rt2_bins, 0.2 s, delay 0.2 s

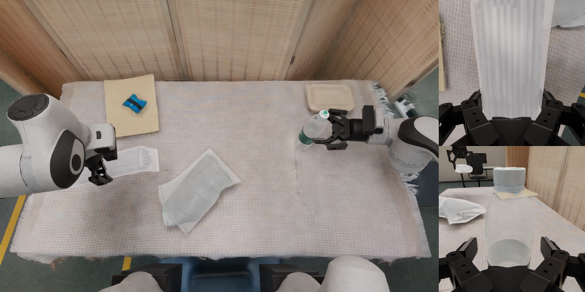R 522 -332 130, 19 95 -25, 98 -19 0, 85. L 364 335 188, -3 1 -100, -97 -25 2, 70. Camera 144 -14 873, 39 2 -92, 0 -100 -2

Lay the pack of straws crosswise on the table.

0 128 128 128 128 128 128 0 119 146 119 128 128 122 165
